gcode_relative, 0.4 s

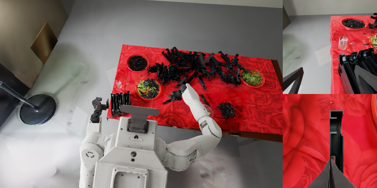R 563 -274 83, -20 36 -91, 87 49 1, 2. L 440 346 207, 94 1 -34, 0 -100 -1, 89. Camera -115 -24 1482, 45 3 -89, 11 -99 2

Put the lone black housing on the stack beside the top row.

T1 G91 G1 X-2.0 Y11.6 Z8.1 A0.1 B0.1 C3.6 S0.4
